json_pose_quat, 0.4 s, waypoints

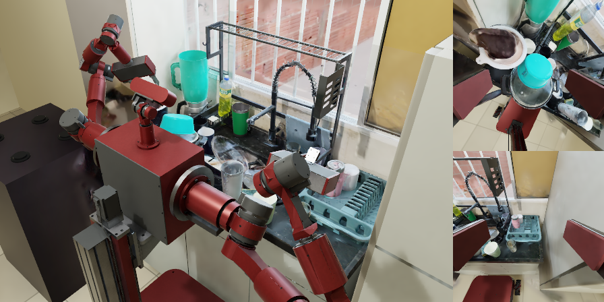R 182 -487 492, 93 2 -37, 2 -100 -1, 91. L 355 431 386, 54 1 -84, 48 -83 29, 92. Camera -634 -850 1125, 63 53 -56, 64 -76 0
{"right": {"position": [0.182, -0.487, 0.492], "rotation": [0.009, -0.827, -0.004, -0.562], "gripper": 0.091}, "left": {"position": [0.355, 0.431, 0.386], "rotation": [0.077, 0.918, 0.283, 0.268], "gripper": 0.092}}

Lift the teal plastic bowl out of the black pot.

{"left": {"gripper": 0.047}}
